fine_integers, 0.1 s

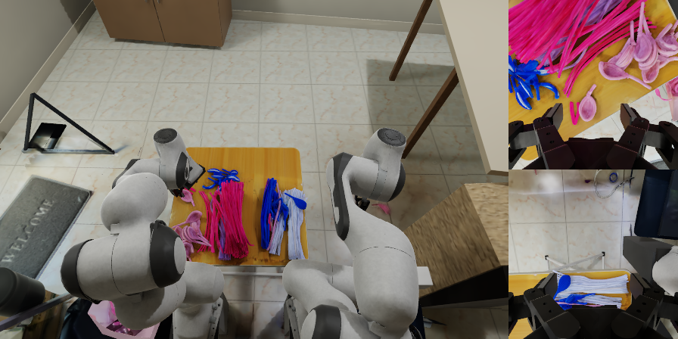R 285 -330 310, 0 2 -100, -100 3 0, 85. L 380 259 197, 2 -1 -100, -82 57 -2, 68. Camera -198 -19 1247, 53 2 -85, 2 -100 -1
28478,-33029,31039,-21710,22458,241,8497,37999,25912,19687,-14590,27692,-325,6792

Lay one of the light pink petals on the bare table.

25475,-37554,30631,-21945,22404,351,8497,40055,27567,11750,-9694,29863,74,6800
